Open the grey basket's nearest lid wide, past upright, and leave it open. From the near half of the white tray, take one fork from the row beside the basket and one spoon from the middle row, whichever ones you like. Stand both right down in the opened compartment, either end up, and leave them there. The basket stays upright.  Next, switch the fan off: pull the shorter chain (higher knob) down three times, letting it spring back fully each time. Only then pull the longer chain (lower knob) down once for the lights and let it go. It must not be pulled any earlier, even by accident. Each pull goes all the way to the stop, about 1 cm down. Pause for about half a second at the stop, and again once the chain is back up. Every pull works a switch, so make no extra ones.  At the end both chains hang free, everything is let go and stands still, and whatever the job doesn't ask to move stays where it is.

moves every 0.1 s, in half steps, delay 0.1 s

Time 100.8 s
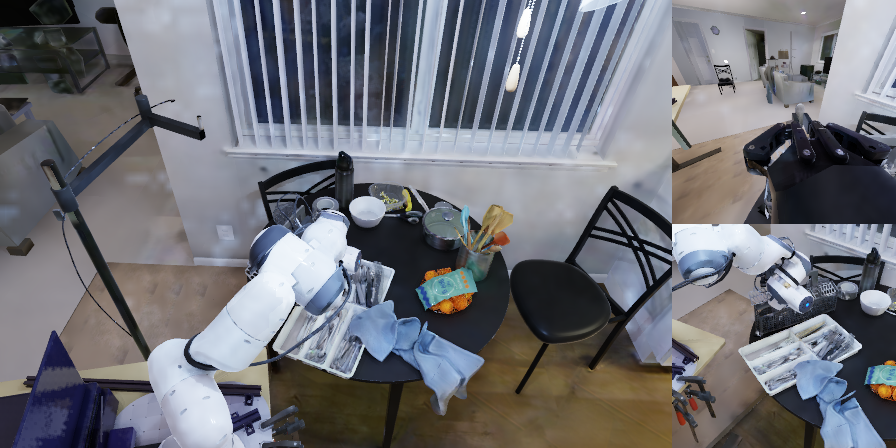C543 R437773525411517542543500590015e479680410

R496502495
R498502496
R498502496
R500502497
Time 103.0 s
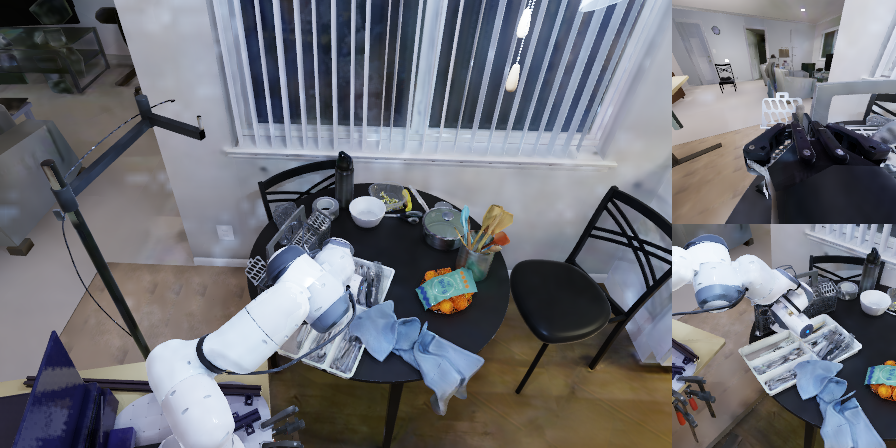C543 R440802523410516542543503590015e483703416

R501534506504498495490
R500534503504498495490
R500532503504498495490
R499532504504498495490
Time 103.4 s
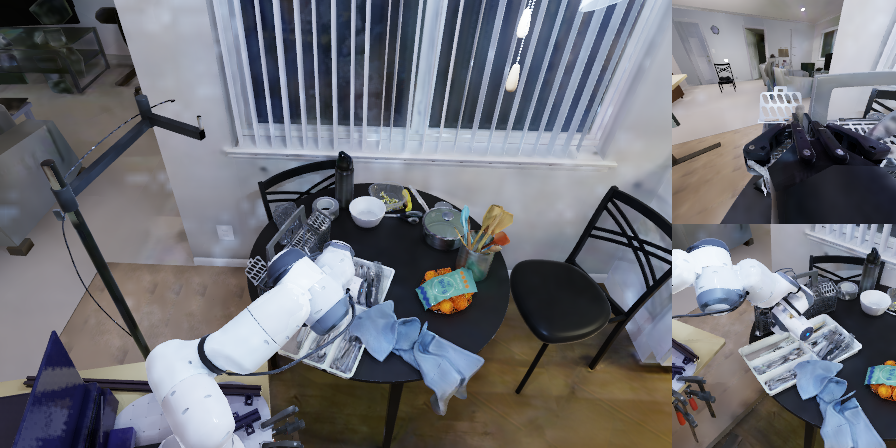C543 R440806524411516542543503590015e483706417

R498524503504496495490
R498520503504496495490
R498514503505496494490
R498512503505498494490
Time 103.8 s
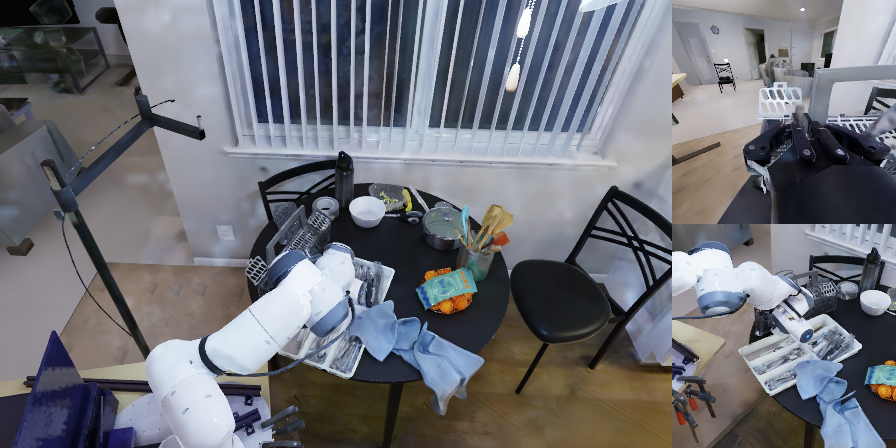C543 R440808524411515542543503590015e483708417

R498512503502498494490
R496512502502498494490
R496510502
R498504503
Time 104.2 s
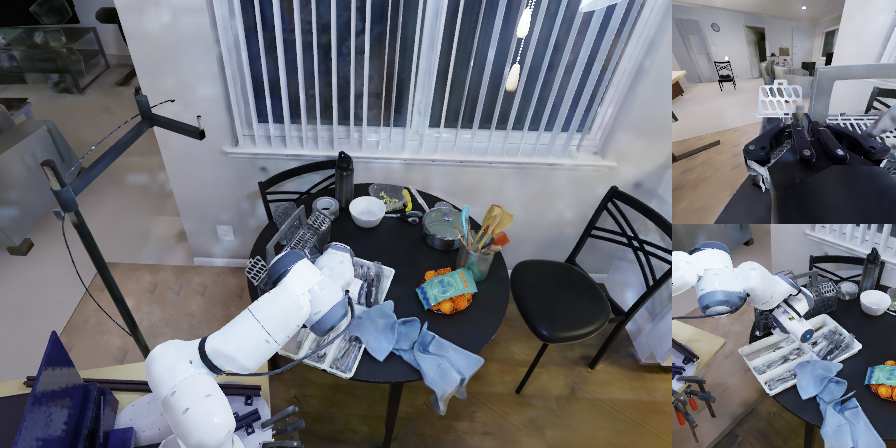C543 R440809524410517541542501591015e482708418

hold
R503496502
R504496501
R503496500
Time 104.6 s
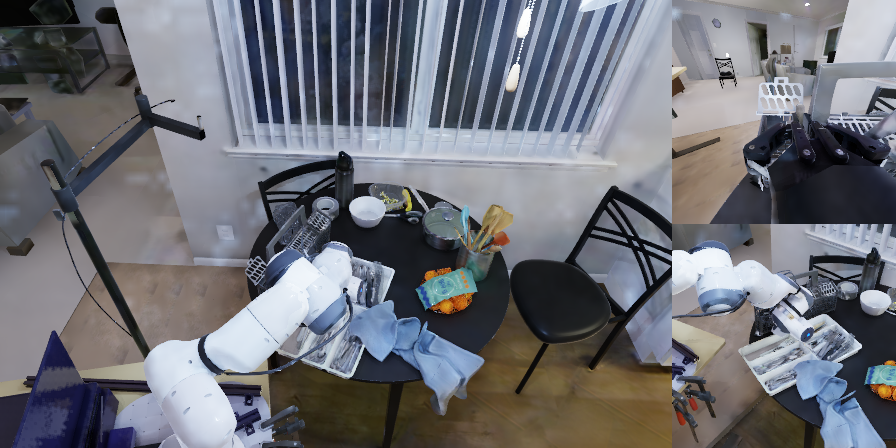C543 R440810524410518540541500591015e481708419

R502494501
R500494500
R498496499
R500496497
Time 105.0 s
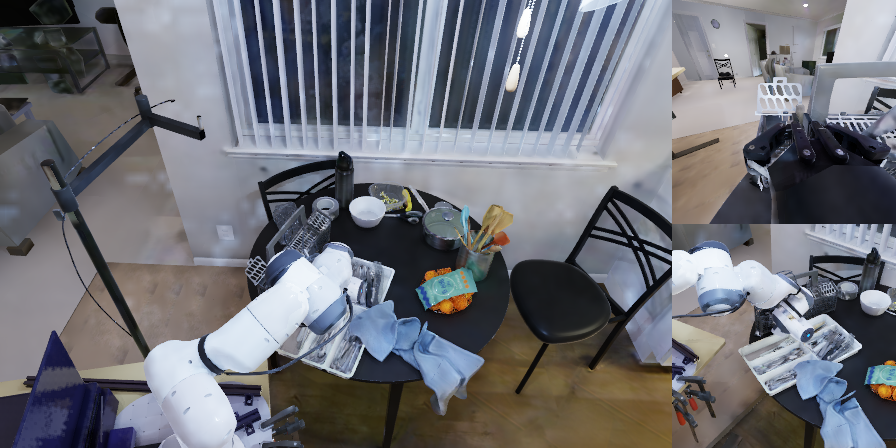C543 R440810524411518541542500591016e481708419

R500498497
R500498497
R500498497
R500498497
R500498497
R498498496
R498498496
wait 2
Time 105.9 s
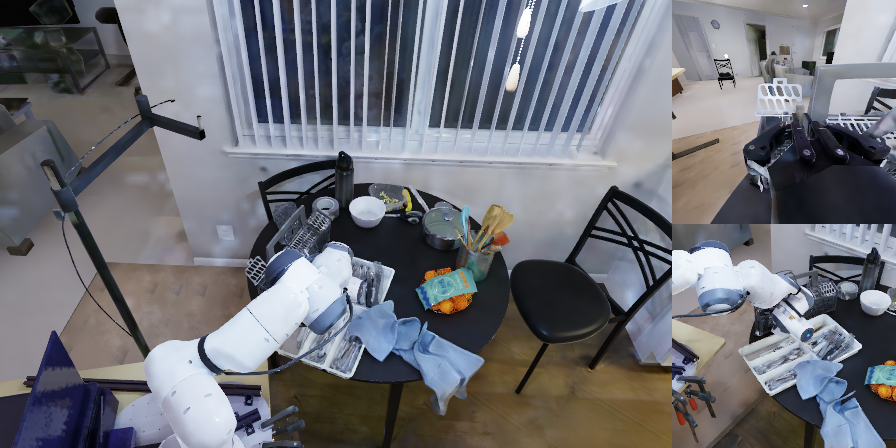C543 R440809524411517541542500591016e481708419

hold
hold
hold
hold
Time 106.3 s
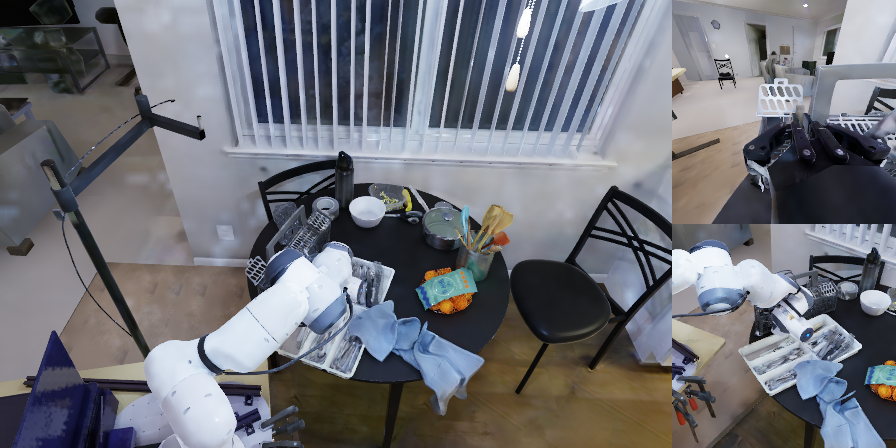C543 R440809524411517541542500591016e481707419

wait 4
R500500503500500500514
R500500503500500500513
R500500503500500500513
R500500503500500500506
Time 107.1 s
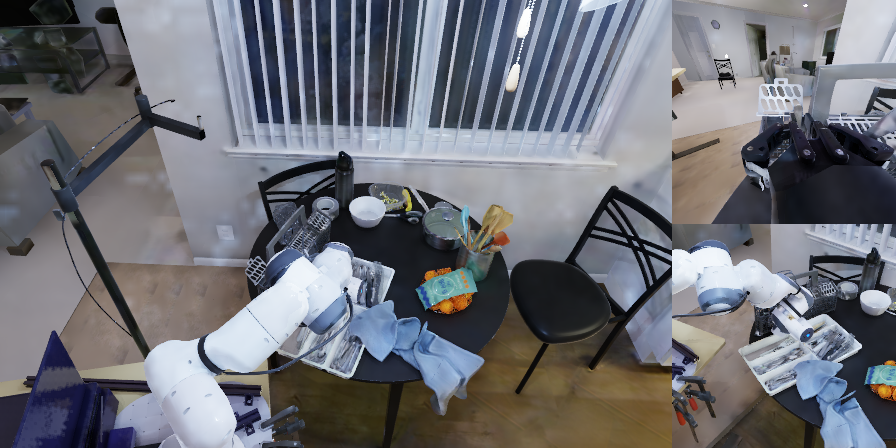C543 R440809524411517541542500591025e482707418

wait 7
R524490490
R551478478
R551478478
R561474463500496500500
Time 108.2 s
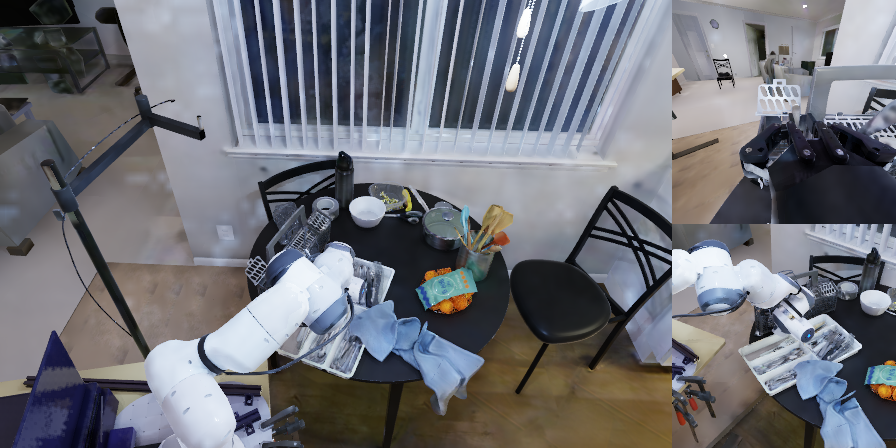C543 R443808524411517542543500590028e482707418

R565476451500494497500
R555484441502482487500
R547490435506472475500
R535494434509462467500
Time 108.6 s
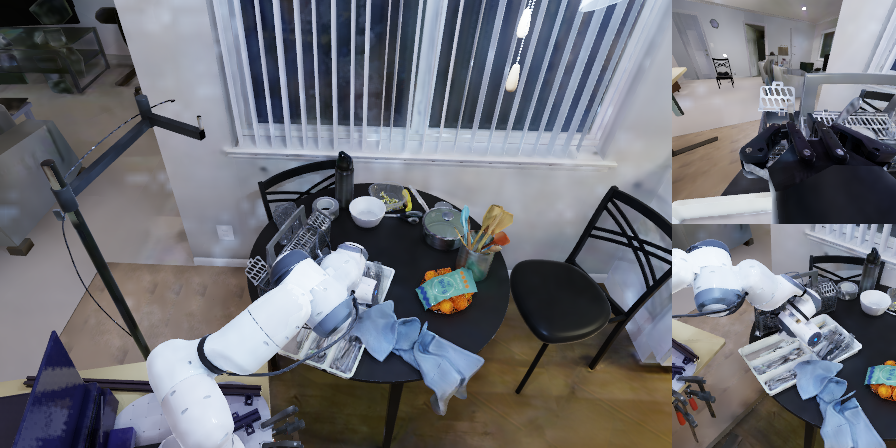C543 R453804520411518542542497591028e485704414

R530498435510458463500
R529502437511458458500
R530506435511458458500
R530508435511456458500
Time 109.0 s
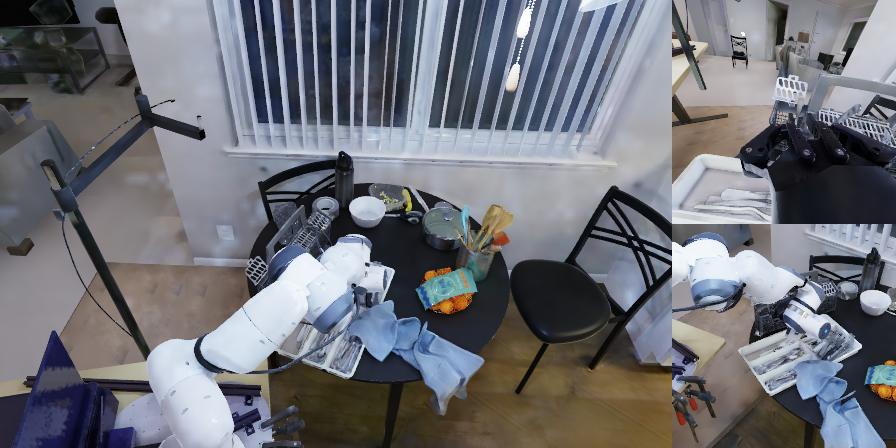C543 R458803512409531529525485596028e484698413

R531508431511456458500
R532508429511456458500
R531506426511456458500
R533506425511458458500
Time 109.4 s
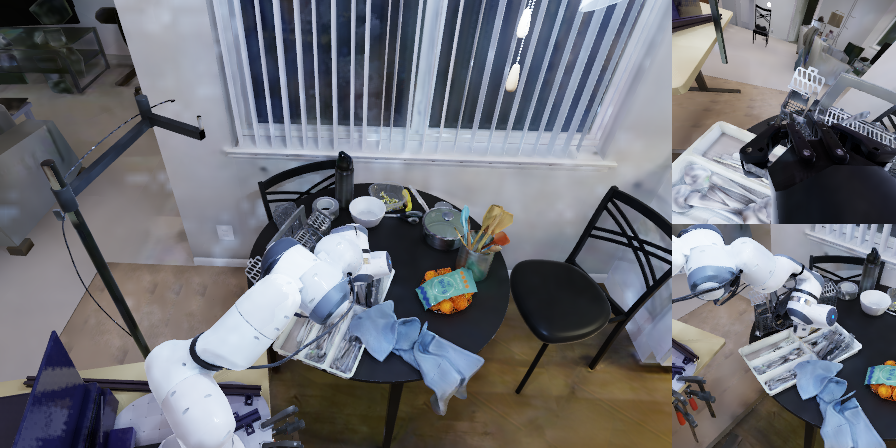C543 R464803505413547515504476597028e481692414

R533508425511458458500
R533512428512458457500
R535514429513458455500
R533518430513458455500
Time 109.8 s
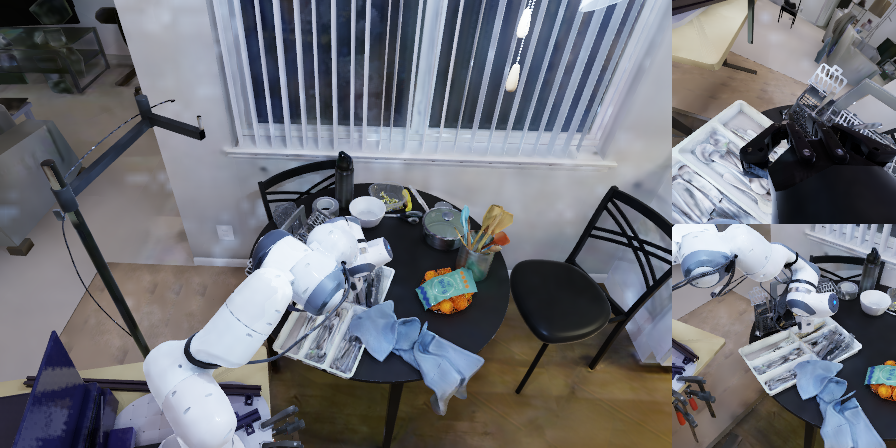C543 R468803498421561503481470593028e478684414

R533520430513458455500
R533526430511460454500
R535530431511460454500
R535534431512458457500
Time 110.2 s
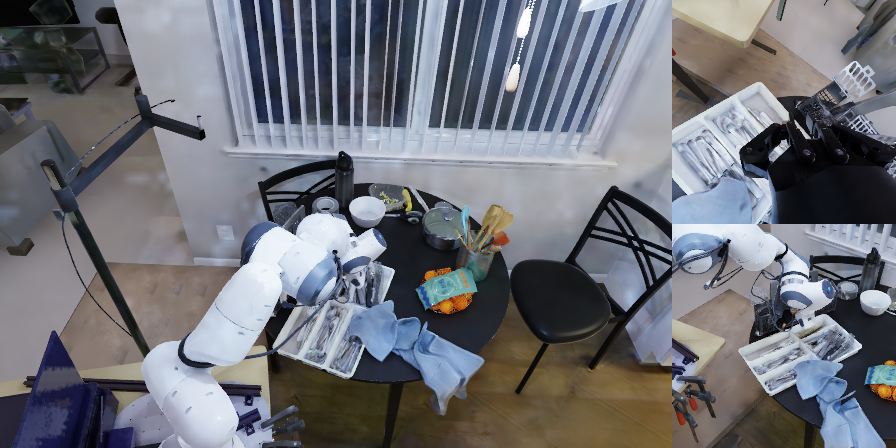C543 R473805491435576496459469586028e474676413

R535536431512458457500
R534542433512458457500
R533544435512458457500
R530546438512456457500
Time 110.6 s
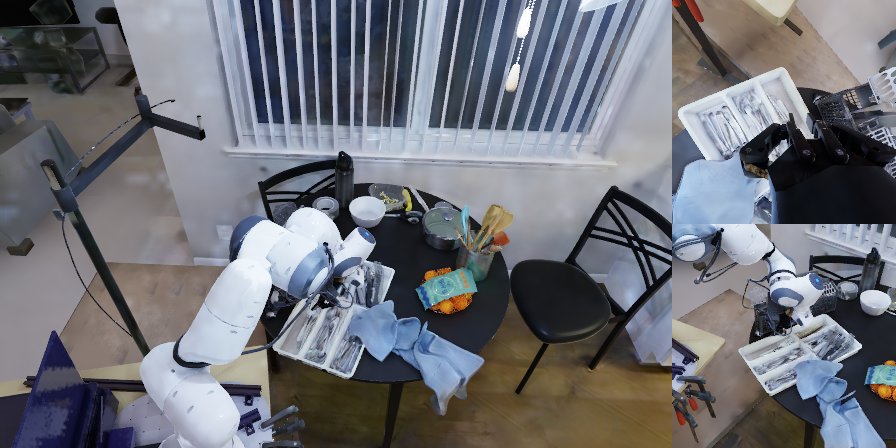C543 R478811484453588492439474575028e469671412

R531548441513456458500
R531546444513456458500
R530546445513458458500
R530544445512458459500
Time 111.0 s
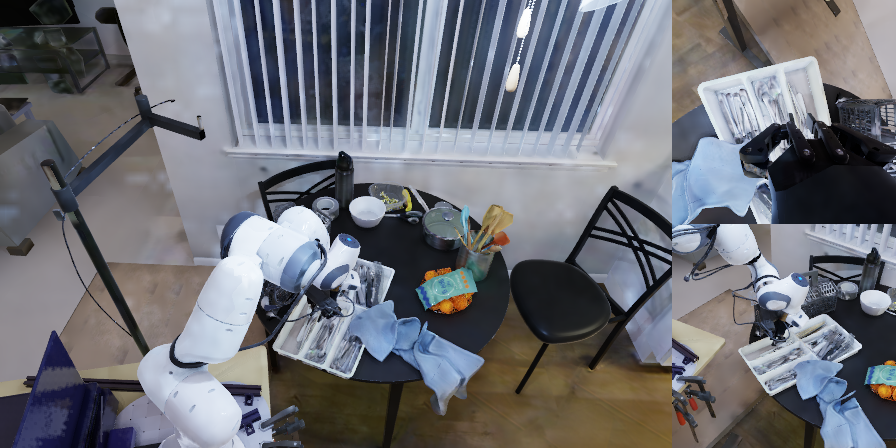C543 R483819477473596491422483561028e465668413

R528544448512456459500
R524544453512456459495
R521546458512456459495
R515554466508466471500
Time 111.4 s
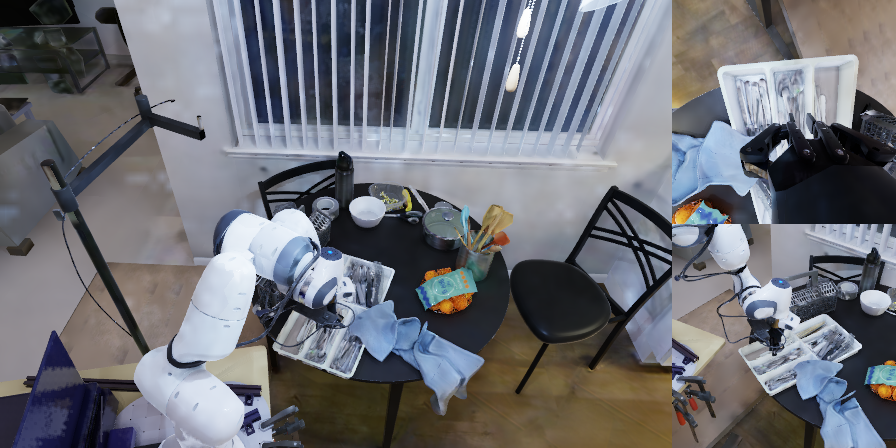C543 R488826471494600495411497545025e461667415

R508560476506476482500
R508562486503486490500
R510562493502490494500
R510558497501492496500
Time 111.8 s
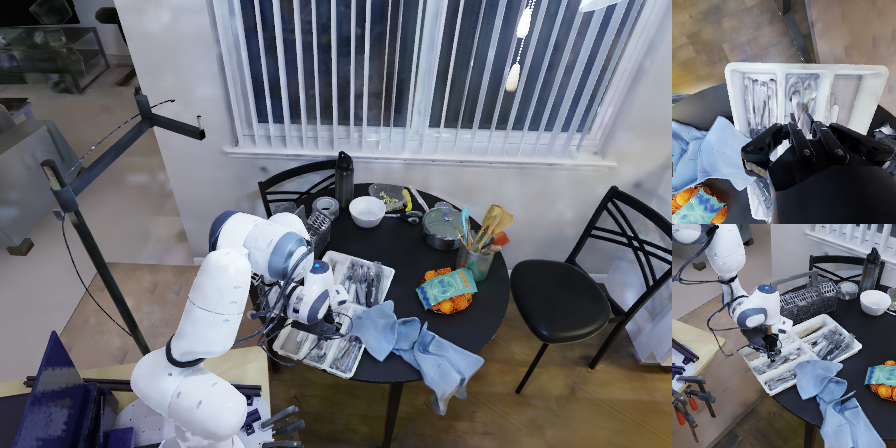C543 R489832467503600498407504536023e458670419

R508550503500492497500
R507544510500492497500
R506540512500492497500
R506540512501492498500
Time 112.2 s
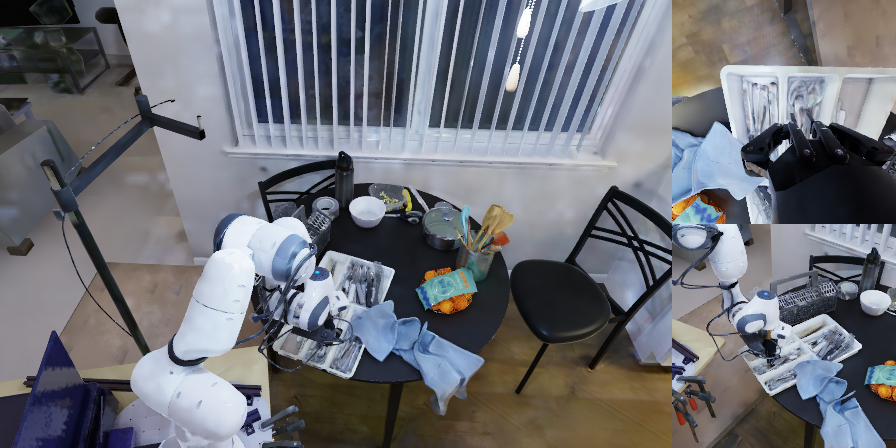C543 R489837465504600497407504537023e459673421

R507540510502492497500
R506540509501492498500
R506534509500492497500
R506528509500492497500
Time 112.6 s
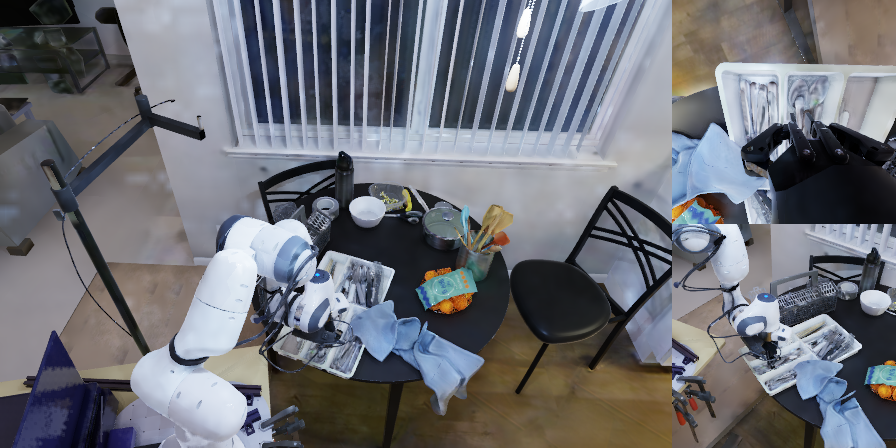C543 R490840466504600498407504536023e460676422

R506524509500492497500
R504520508500492497500
R504520508500492497500
R502518507500492497500
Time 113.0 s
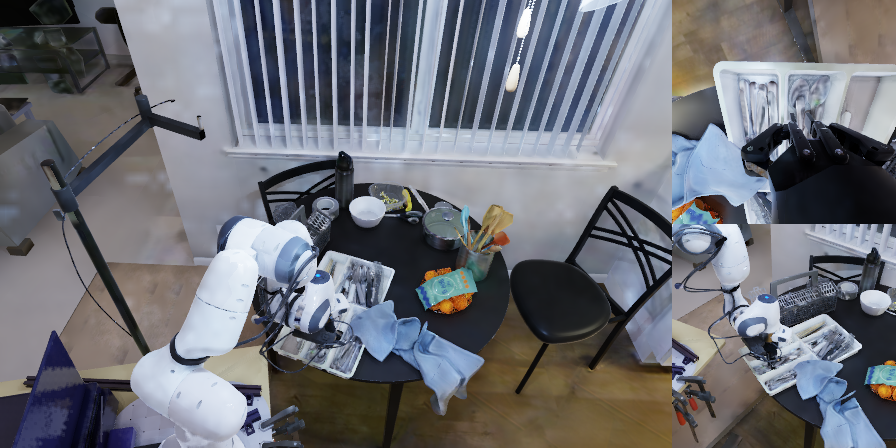C543 R490841466504600498407504536023e460677423

R502518507501494498500
R502514504
R502508504
hold
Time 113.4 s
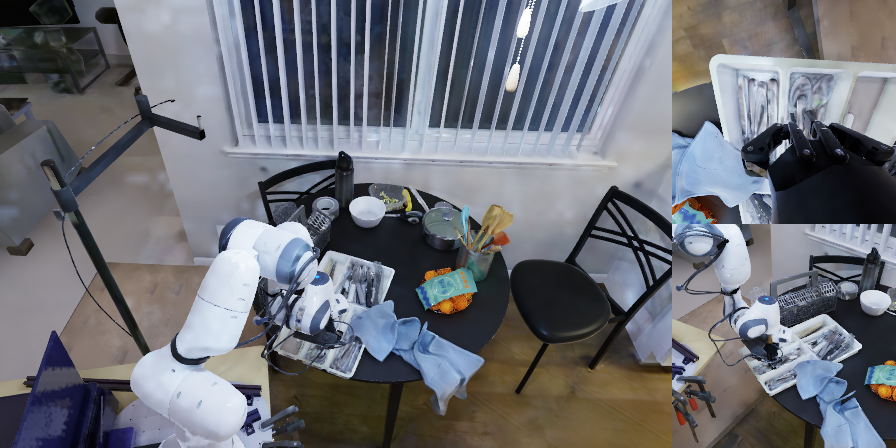C543 R490843466505600498406505533023e461679423

hold
R500494500
R498496499
R498496496
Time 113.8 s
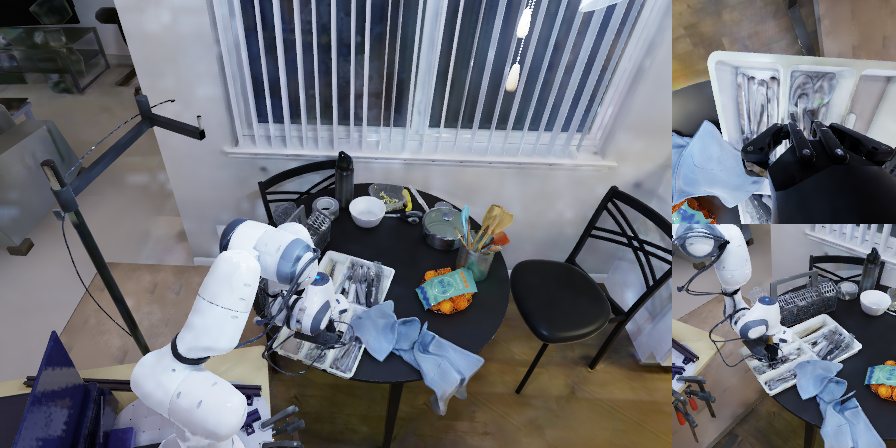C543 R490843467505600498406505533023e461680424

R498496496
R498496496
R498496496
R498496496
R498496496
R498496496
R498496496
R500496497
R500496497
R498494499
R498496499
R497496500
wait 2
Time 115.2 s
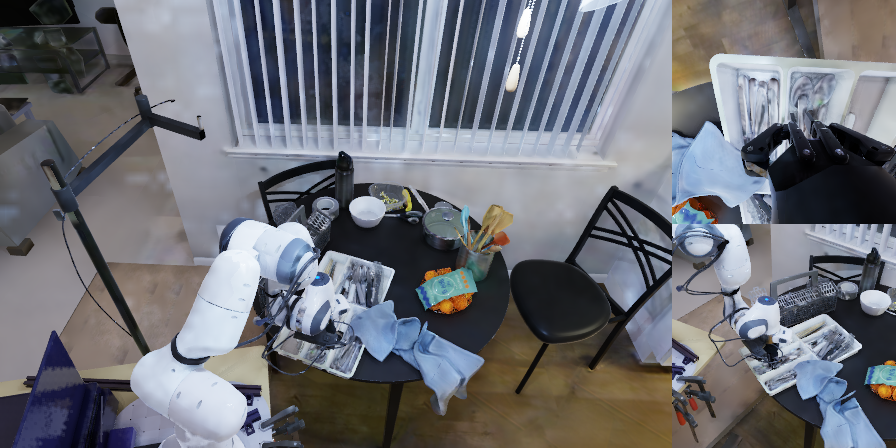C543 R490843466505600498406505533023e461679423

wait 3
R499508502
R499514502
R500514500
R502520501
R502526501
R502526501
R502524504
R504522505
R504520508
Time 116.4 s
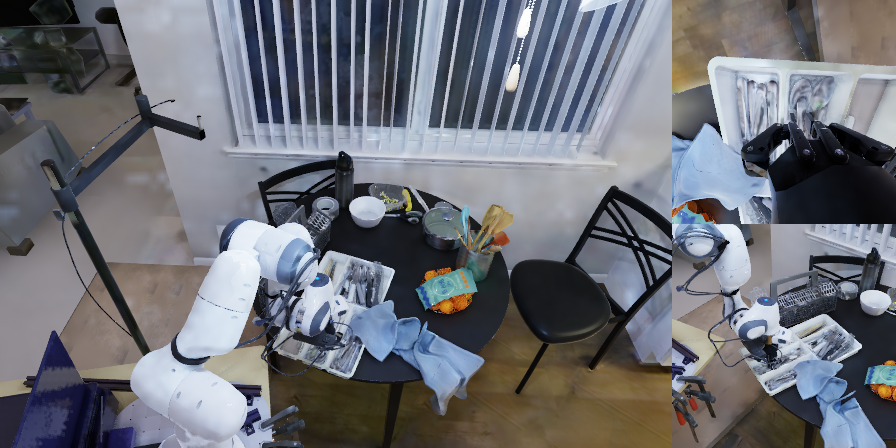C543 R490844466504600498406505533023e461679424

R504518508
R504518508
R506518509
R506514509
R505510506
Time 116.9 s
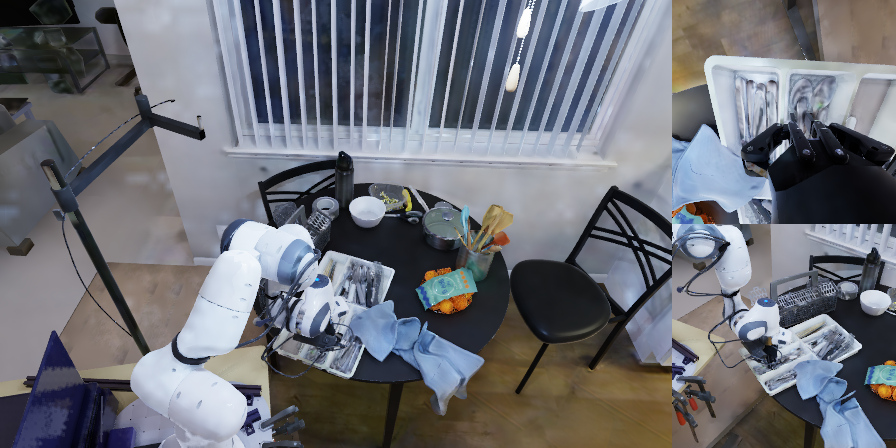C543 R490845466504600498406505533023e461681424

R502504504
hold
hold
R501500498
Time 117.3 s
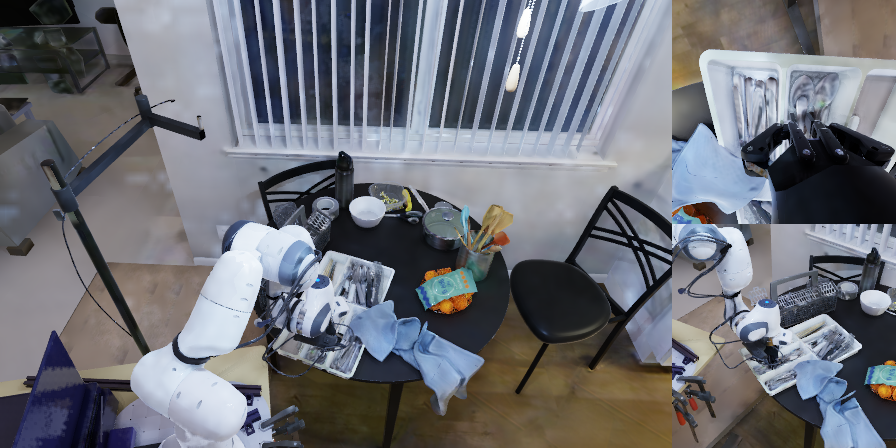C543 R490846467505600498406505533023e462682425

R501504498
hold
hold
hold
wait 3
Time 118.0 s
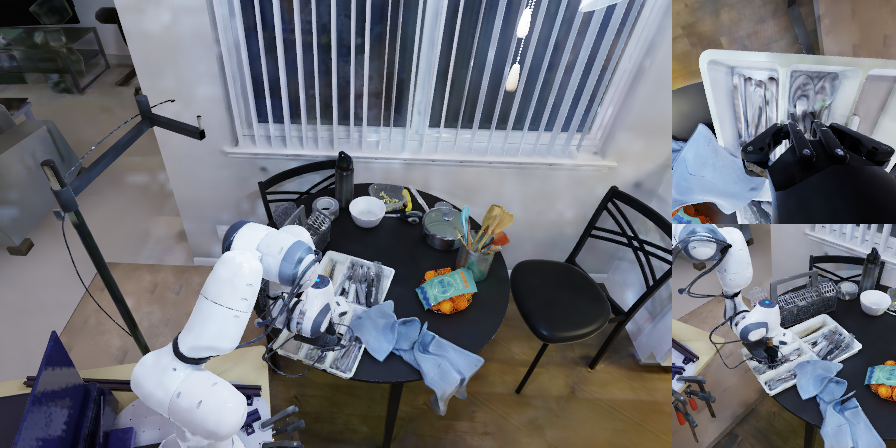C543 R490846467505600498406505533023e462682425

hold
hold
hold
hold
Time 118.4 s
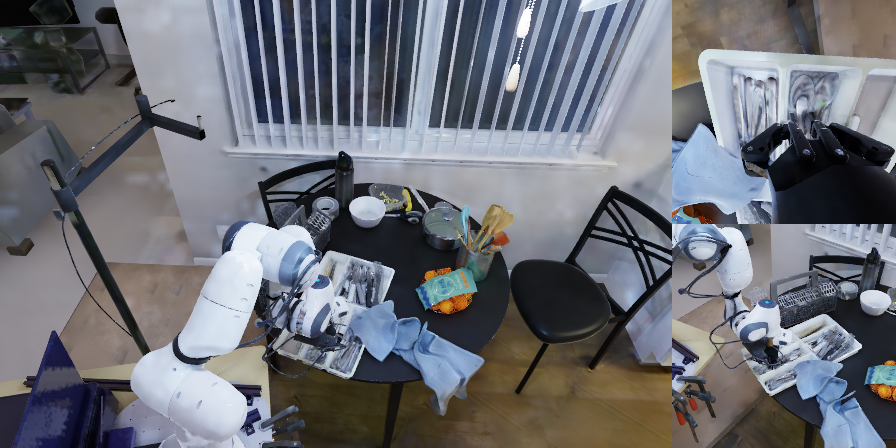C543 R490846467505600498406505533023e462682425

R501502498500500500477
R501502498500500500477
R500502497498500499479
R500502497498500499484
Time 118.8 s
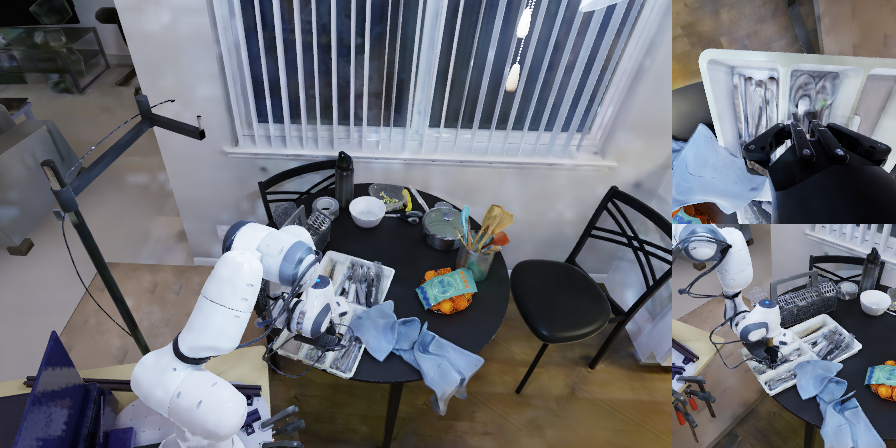C543 R490846467505600499406505533017e462682425

R498502499498500499484
R498502499498500499484
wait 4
R497482498
R496462499
R494430501
R493398500
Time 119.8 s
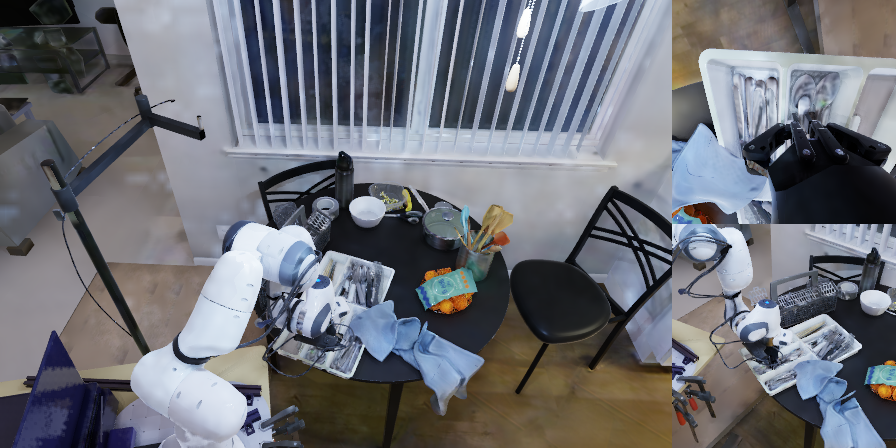C543 R491846467505600499406505533016e462681424

R492360497
R487336488
R483362483
R479398477
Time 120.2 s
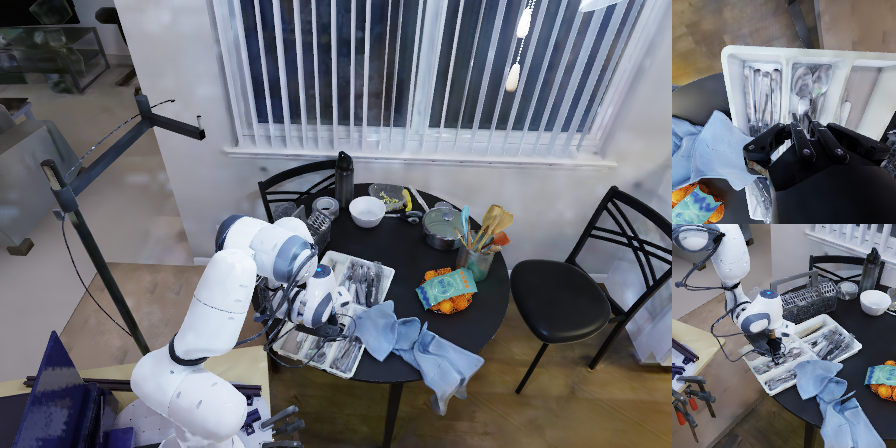C543 R493834470506600500406506534016e460674421

R474436474
R474464474
R476474478
R482476487
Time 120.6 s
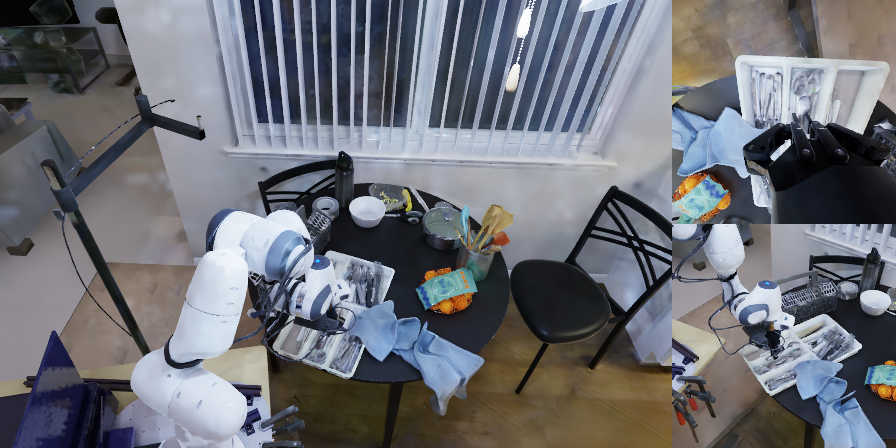C543 R491827468506600499406506534016e457666416

R489476495
R494480501
R499488502
hold
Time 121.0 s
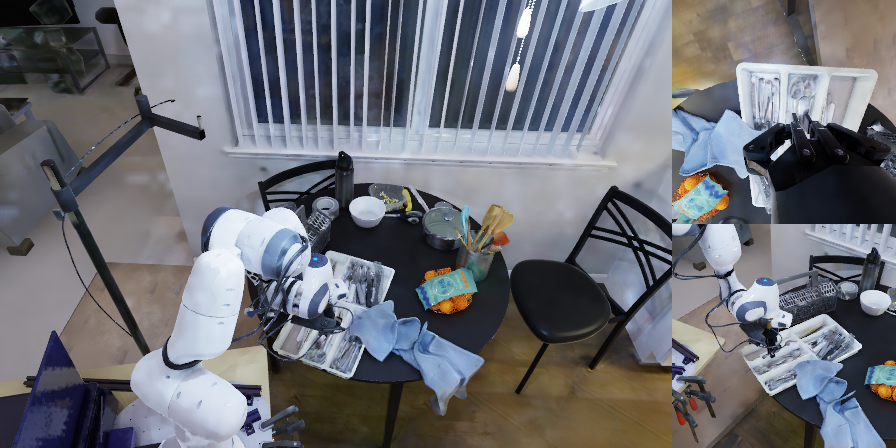C543 R489824467505600498406505533016e456664415

R503504502
R504508501
R504508501
R504508501
R504508501
R504508501
R503508502
R505506504
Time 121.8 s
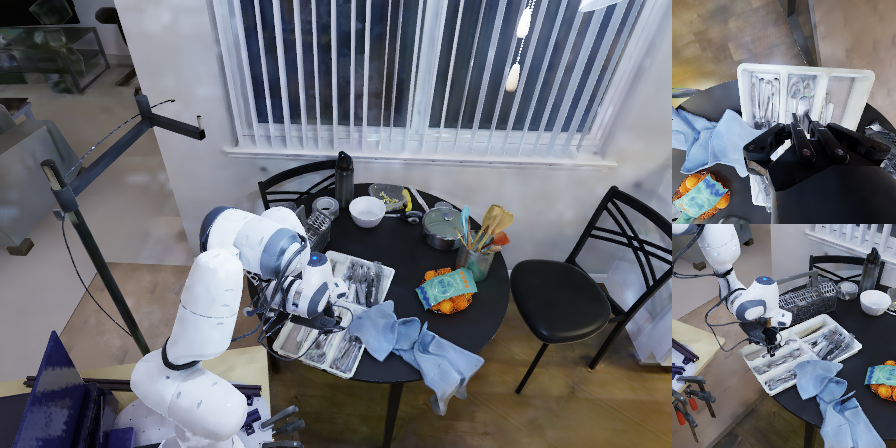C543 R489823467505600498406505533016e455663414

R504506505
R504504508
R504502508
R504500508
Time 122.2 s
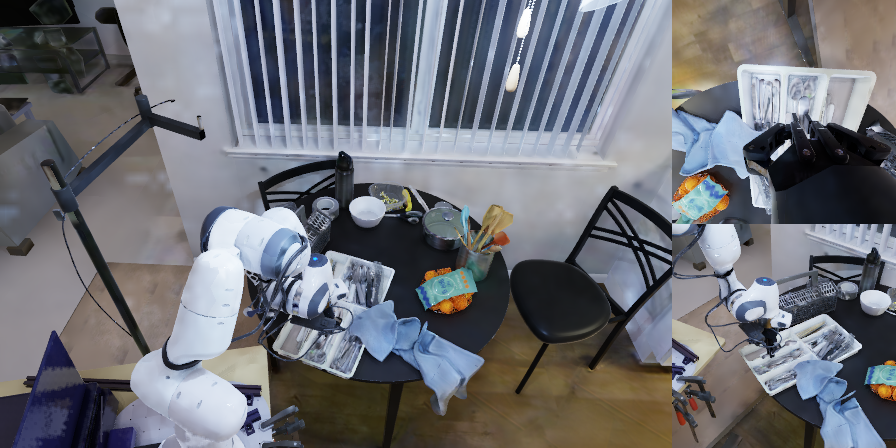C543 R489824466505600497406506533016e456663415

R501500506
hold
hold
hold
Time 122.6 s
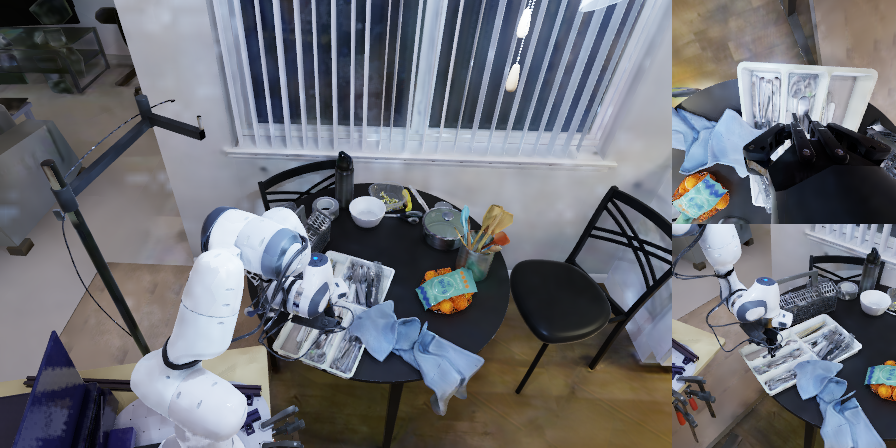C543 R490824467505600498406506533016e456663415

R484480505496510512490
R467462511494522522490
R453442517488530533490
R445424522487534538490
R444414523486534539490
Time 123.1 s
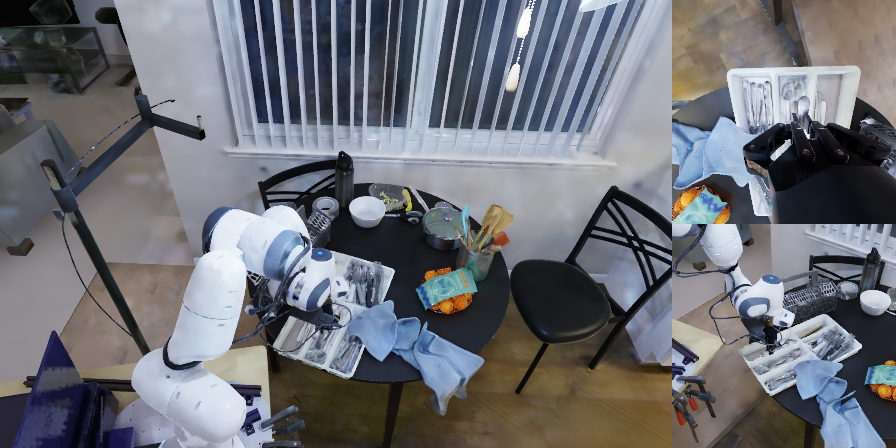C543 R485821469495600494410498543016e457663413

R441412524486534539490
R440416525486536539490
R437418529485538541490
R438422531483540540490
